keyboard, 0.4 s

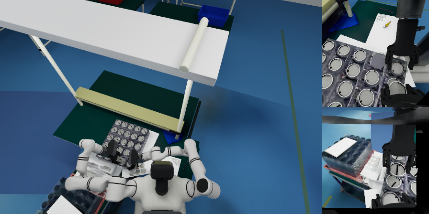R -221 1278 329, -63 78 0, 0 0 100, 61. L -291 1246 354, 43 90 -1, -2 -1 -100, 47. Camera 1387, 1 84 55, 100 -1 0

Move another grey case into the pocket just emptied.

R> f10 w1 L> x10
